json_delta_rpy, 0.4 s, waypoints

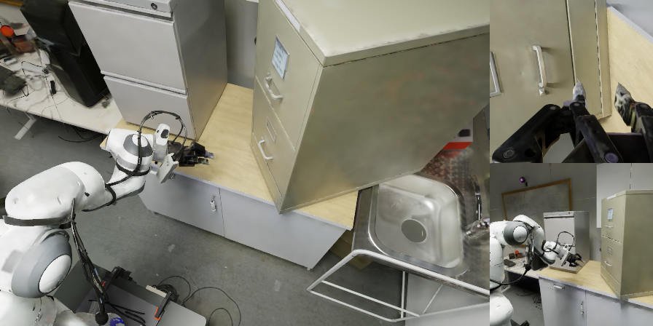R 655 -114 229, 47 -72 -51, -23 46 -86, 40. Camera 149 -455 1115, 52 21 -83, 40 -92 2

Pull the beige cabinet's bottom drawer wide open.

{"arm": {"position": {"x": 57.2, "y": -87.9, "z": 23.3}, "rotation": {"roll": -15.2, "pitch": -5.7, "yaw": 9.5}}}
